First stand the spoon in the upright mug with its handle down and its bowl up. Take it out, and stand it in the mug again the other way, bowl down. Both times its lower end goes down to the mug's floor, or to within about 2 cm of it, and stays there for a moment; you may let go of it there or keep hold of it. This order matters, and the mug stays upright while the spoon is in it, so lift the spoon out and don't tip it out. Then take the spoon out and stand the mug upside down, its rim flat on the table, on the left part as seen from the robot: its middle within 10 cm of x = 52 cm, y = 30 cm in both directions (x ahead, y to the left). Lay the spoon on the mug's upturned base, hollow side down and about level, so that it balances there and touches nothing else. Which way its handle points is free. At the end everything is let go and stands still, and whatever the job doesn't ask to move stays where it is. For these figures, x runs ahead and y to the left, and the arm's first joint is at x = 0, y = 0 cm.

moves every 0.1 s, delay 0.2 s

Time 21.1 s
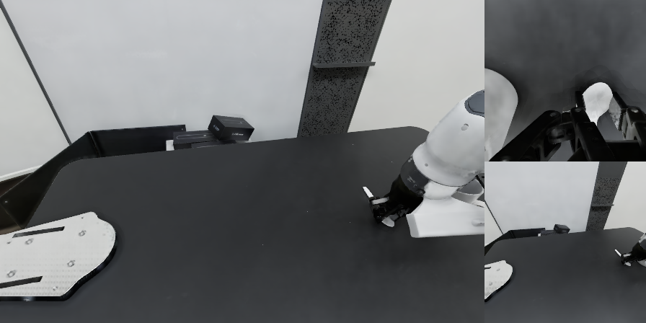C539 R591617344507596526400509495030e610462274

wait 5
R499488499
R499476499
R500467499495496497490
R502460503491492494490
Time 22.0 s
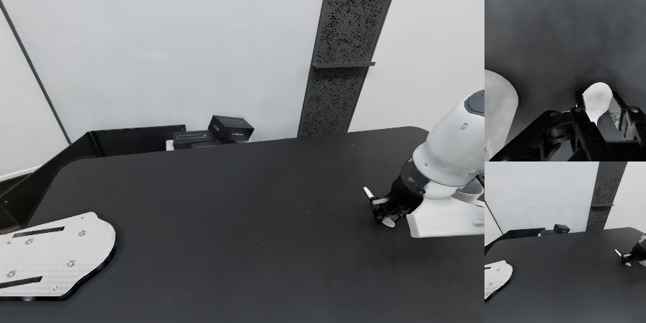C539 R591617343508597525401509496030e612461273

R506450506488488492490
R509444508486486492490
R512441509485485491490
R513441512485484491490
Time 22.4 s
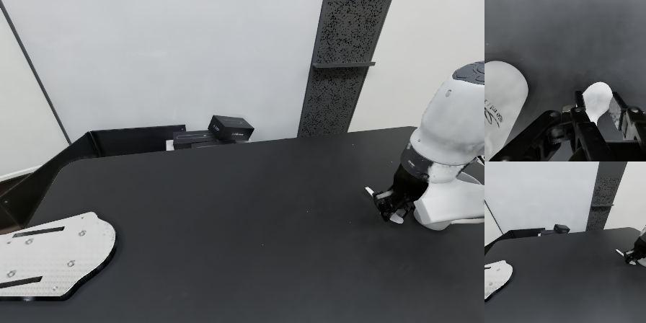C539 R592607340514598511403516484030e619455269

R514443514485484491490
R514445515485485491490
R516447517485485490490
R516448518485486490490
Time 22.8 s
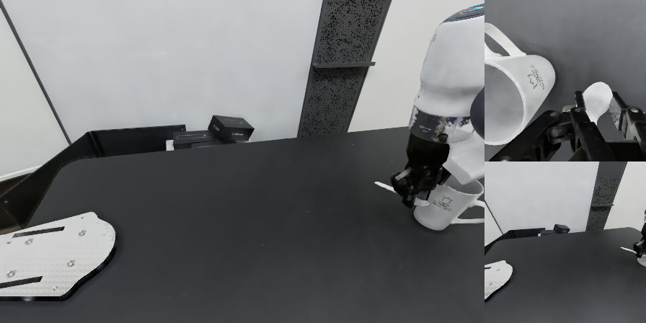C539 R598592338525597494409521464030e623450264

R518449519485486491490
R518450520485486491490
R520451520485486491490
R521453520486486491490
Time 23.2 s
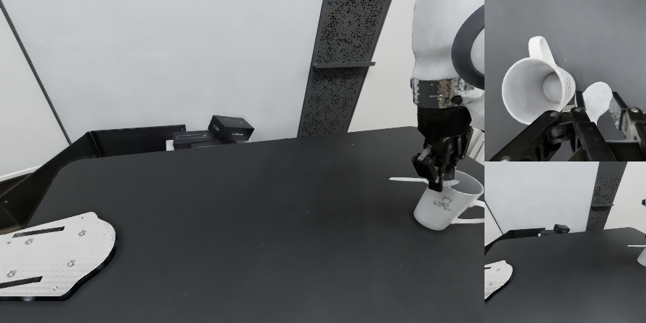C539 R604578337539590480420522445030e623449262

R522456521486486490490
R523458523486486489490
R517472526492490491490
R509485528498494494490
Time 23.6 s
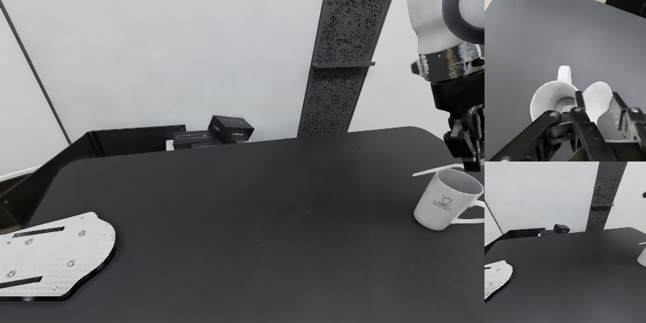C539 R612564335550581469431515429030e622449263

R504495528503497496490
R503498526505499497490
R503498526506499497490
R503497526506500497490
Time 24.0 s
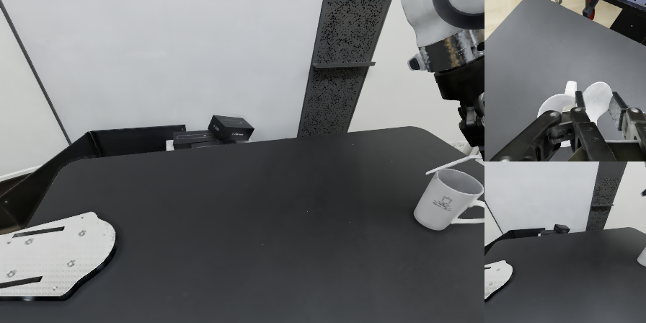C539 R614561336554577466435513425030e621450264

R501497523505500498490
R500498516504501499490
R499500509503501499490
R499500503
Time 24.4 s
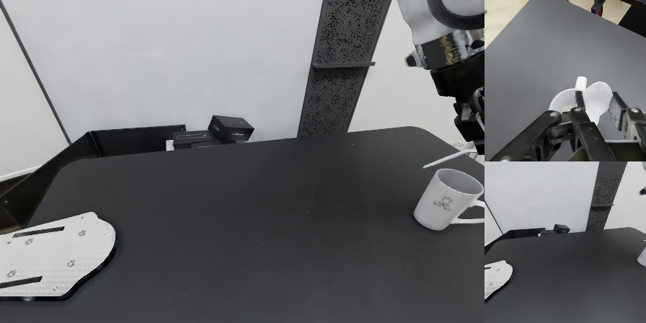C539 R614560342556577470436516425030e621452266

hold
hold
hold
hold
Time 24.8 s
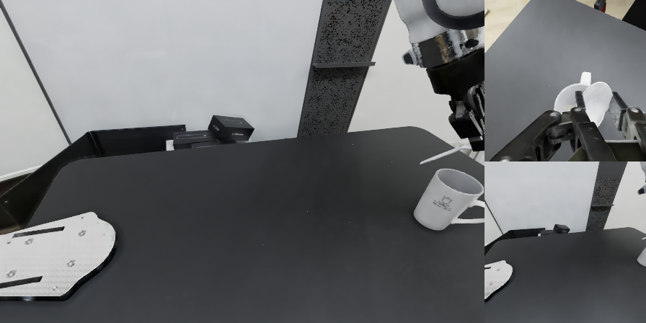C539 R614561343556577470436518425030e620452266

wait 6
R506495498494496497490
R511491498489491494490
R520482499484487491490
R525475502480485490490
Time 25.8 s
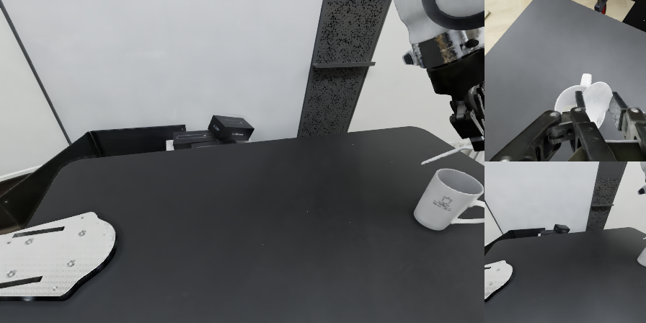C539 R616559341559575469438517423030e620452267

R528478505479485490490
R529484506479485490490
R518508507485489494490
R507529506490494497490
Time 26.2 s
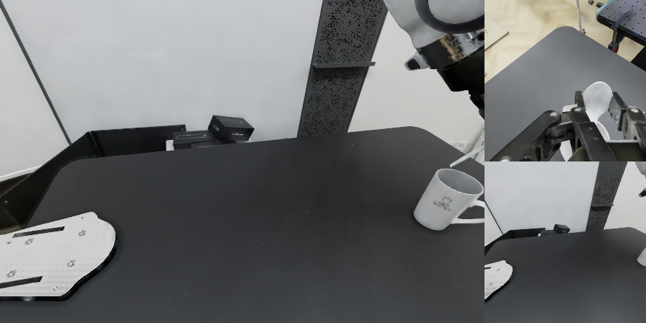C539 R625552341572561467452510413030e619454268

R500531506493497499490
R496538507496498500490
R495542509
R494535510
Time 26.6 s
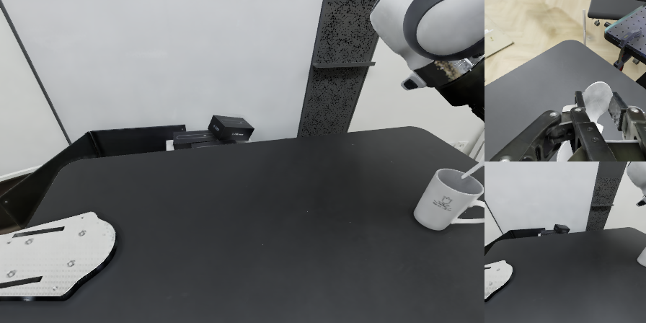C539 R627560340576555466457504410030e618459273

R494539510
R494541511
R494537511
R494535510
